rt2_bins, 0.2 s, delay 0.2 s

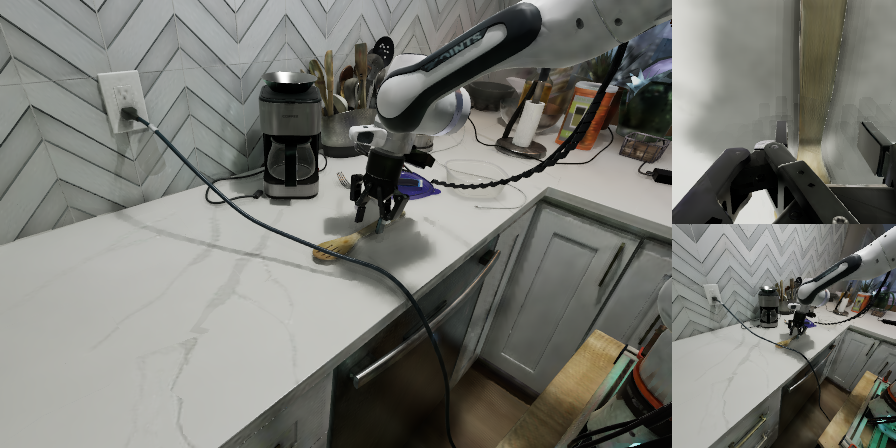R 554 101 29, -3 21 -98, -99 -13 0, 51. Camera 59 606 464, 65 -54 -53, -61 -79 5

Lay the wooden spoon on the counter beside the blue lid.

0 128 128 124 128 128 128 100
